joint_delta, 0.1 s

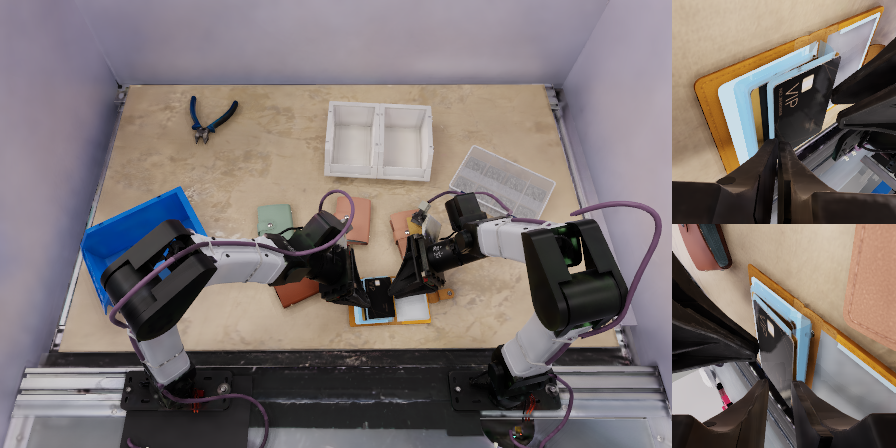R joints 13 95 39 -21 -54 15, 191 -112 38, -7 81 -58, 4 -58 -81, 16. L joints -49 101 48 -1 23 -60, 171 -46 31, 3 -66 -75, 5 -75 66, 0. Camera -162 10 959, 48 0 -88, 0 -100 0

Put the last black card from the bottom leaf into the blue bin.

R503500497502501503499 L499501498493492496500
